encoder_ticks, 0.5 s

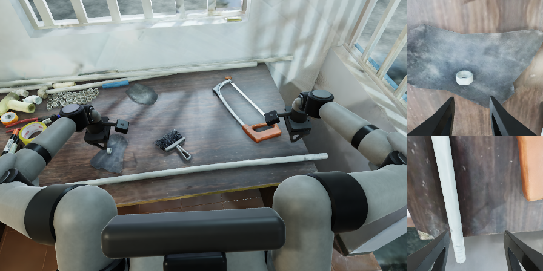R joints -48 62 -47 -94 -14 18 -77, 484 -343 112, 0 -1 -100, 100 -1 0, 52. L joints -44 52 -43 -83 -19 13 -77, 513 332 72, 1 -1 -100, -100 1 -1, 34. Camera -94 -7 839, 63 -3 -78, -5 -100 -1
1501,2753,1516,981,1890,2251,1171,52,1544,2644,1563,1104,1828,2197,1175,34

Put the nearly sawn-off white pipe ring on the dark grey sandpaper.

1501,2753,1516,981,1890,2251,1171,53,1502,2845,1515,915,1937,2228,1186,49
